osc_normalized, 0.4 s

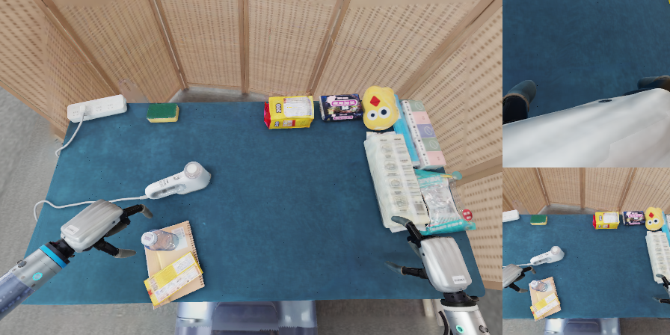R 305 -380 151, 40 51 -76, 91 -12 40, 102, tips 13 60 148, 11 155 151, -5 80 82, -21 79 76, -36 78 70. L 311 257 185, -15 -60 -79, 97 -25 0, 78, tips -9 73 141, 0 144 154, 12 74 84, 26 81 77, 40 82 66. Camera 269 -17 749, 36 1 -93, 2 -100 0

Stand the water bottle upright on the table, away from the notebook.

[0.000, 0.000, 0.000, 0.000, 0.000, 0.000, -0.99, 0.000, 0.000, 0.000, 0.000, 0.000, 0.000, 0.000, 0.000, 0.000, 0.000, 0.000, 0.000, 0.000, 0.000, 0.000, -0.039, -0.160, -0.070, 0.004, -0.004, -0.003, -0.43, 0.000, 0.000, 0.000, 0.000, 0.000, 0.000, 0.000, 0.000, 0.000, 0.000, 0.000, 0.000, 0.000, 0.000, 0.000]
